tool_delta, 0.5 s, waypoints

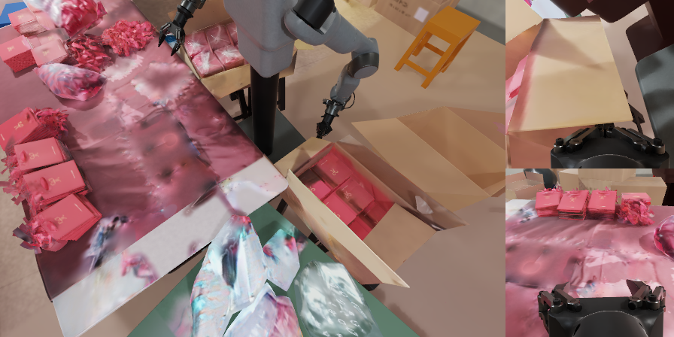R -412 792 979, -56 56 -61, -74 0 67, 89. L 310 1188 713, -40 60 -69, -45 53 72, 0. Camera 1284, -2 90 44, 100 2 0

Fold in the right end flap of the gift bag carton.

L580494429503500476500
